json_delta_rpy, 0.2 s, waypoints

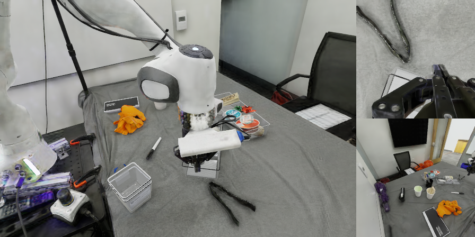R 470 -358 135, 0 1 -100, -95 31 0, 0. Camera 257 -740 610, 33 76 -56, 90 -44 -7

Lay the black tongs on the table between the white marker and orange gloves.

{"arm": {"position": {"x": 2.0, "y": -3.1, "z": -3.1}, "rotation": {"roll": 0.0, "pitch": 0.1, "yaw": 0.4}, "grip": 0.48}}
